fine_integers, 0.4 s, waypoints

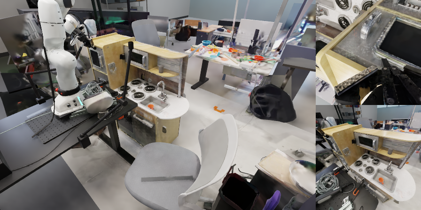R 423 368 412, 53 -30 -79, -17 88 -45, 0. Camera -317 -1081 903, 60 54 -60, 67 -74 1
42348,36795,41241,-3949,25420,-5404,0

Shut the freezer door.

38657,37513,47668,-3747,25251,-5765,4000
